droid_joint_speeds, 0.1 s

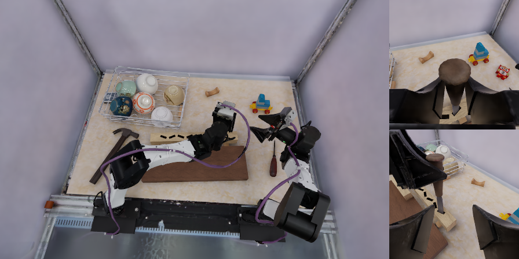R joints -21 73 32 43 -74 2, 333 -261 235, 61 79 1, 79 -61 -1, 66. L joints -61 116 83 28 -42 -7, 377 -145 231, 94 -33 -7, -33 -94 7, 32. Camera -98 -30 987, 46 2 -89, 5 -100 0

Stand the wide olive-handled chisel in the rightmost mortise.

[0.00, 0.00, 0.00, 0.00, 0.00, 0.00, 0.25, -0.01, 0.01, 0.01, 0.07, -0.03, 0.03, 0.50]
